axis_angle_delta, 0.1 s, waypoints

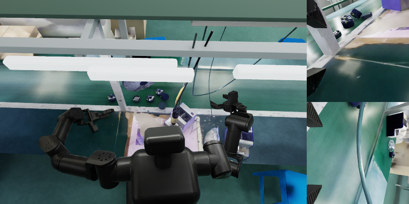R 488 -451 156, 77 29 -57, 37 -93 2, 108. L 486 324 64, 46 -73 -51, 4 59 -81, 81. Camera -128 41 1204, 51 -3 -86, -8 -100 -1

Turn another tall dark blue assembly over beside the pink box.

left position: -0.6 -1.3 0.4; rotation: -0.60 0.62 0.50 5.1; gripper: 8.2
